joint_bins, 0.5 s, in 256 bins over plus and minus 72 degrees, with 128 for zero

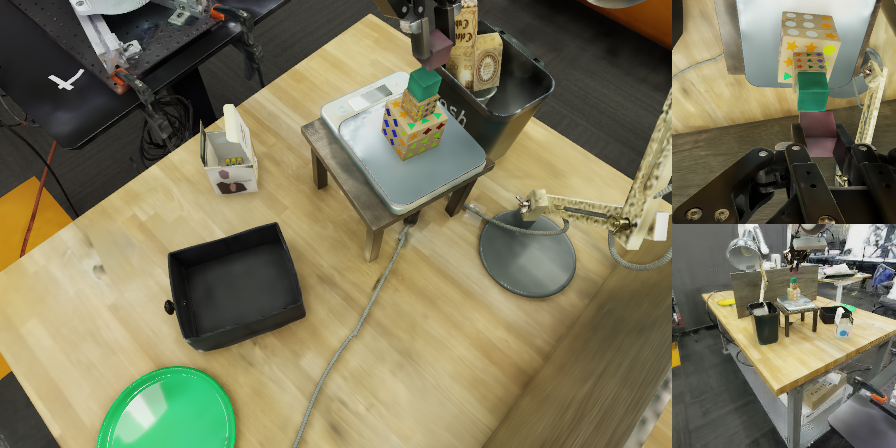R joints 13 11 -10 -117 -16 152 32, 688 18 327, 43 -14 -89, 30 95 -1, 25. Camera 852 -312 618, -30 34 -89, 75 66 0

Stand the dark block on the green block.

128 131 128 128 127 131 129 1
